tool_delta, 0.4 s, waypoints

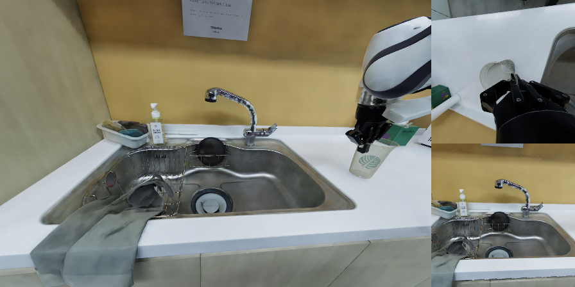R 524 200 418, 32 95 4, -94 32 -12, 8. Camera 316, 2 44 90, 100 -5 0

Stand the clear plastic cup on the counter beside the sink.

R499501491501500500533
